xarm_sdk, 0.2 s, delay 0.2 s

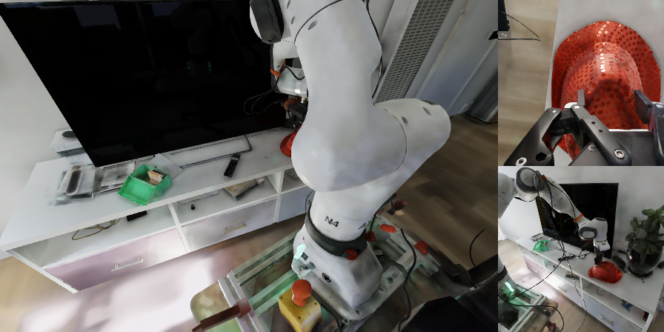R 485 -377 294, -1 2 -100, 100 2 -1, 58. Camera -129 297 898, 62 -38 -68, -52 -85 0
arm.set_servo_cartesian([485.0, -377.1, 294.0, -179.4, -1.3, 91.4])
arm.set_gripper_position(570)

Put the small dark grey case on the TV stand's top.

arm.set_servo_cartesian([484.8, -379.2, 296.7, -179.7, -1.5, 91.4])
arm.set_gripper_position(785)
